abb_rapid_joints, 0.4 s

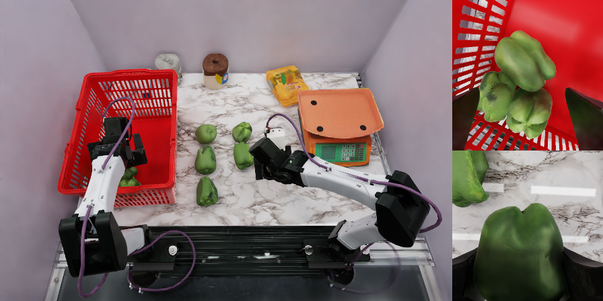R joints 49 83 53 -32 29 35, 251 -107 102, 63 0 -78, 9 -99 7, 66. L joints 8 69 48 -37 -19 -7, 258 396 124, 44 39 -81, 40 -89 -22, 103. Camera -159 45 959, 49 0 -87, 0 -100 0
T_ROB_R: MoveAbsJ [49.3,82.7,52.7,-31.8,29.3,35.5], vmax, fine, tool0;
T_ROB_R: g_MoveTo 66.2;
T_ROB_L: MoveAbsJ [8.3,69.2,47.5,-37.1,-18.8,-6.8], vmax, fine, tool0;
T_ROB_L: g_MoveTo 103.3;

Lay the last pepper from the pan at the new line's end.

T_ROB_R: MoveAbsJ [66.7,98.2,54.4,-21.2,43.9,56.1], vmax, fine, tool0;
T_ROB_R: g_MoveTo 26.0;
T_ROB_L: g_MoveTo 103.6;
